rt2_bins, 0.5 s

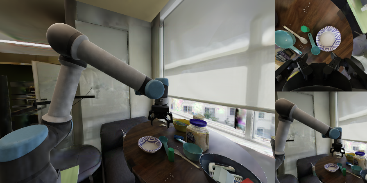R 595 -9 139, 6 12 -99, -73 68 4, 85. Camera 219 -458 401, 44 89 -7, 90 -44 -1

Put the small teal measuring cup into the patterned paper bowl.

0 147 134 97 133 133 85 0
